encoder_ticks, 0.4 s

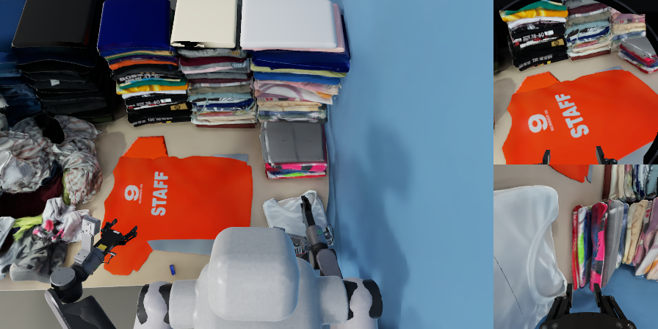R joints -43 11 -4 -129 -84 7 23, 355 -199 102, 88 5 -46, 46 2 89, 31. L joints 44 17 -59 -118 -14 25 -69, 258 435 172, 76 -30 -57, -36 -93 0, 70. Camera -32 32 1252, 43 -2 -90, -2 -100 1
1556,2174,2004,576,1087,2122,2314,31,2551,2238,1374,704,1891,2335,1262,70

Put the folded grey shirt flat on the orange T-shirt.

1713,2155,1975,618,1067,2138,2452,32,2551,2238,1374,704,1891,2335,1262,70
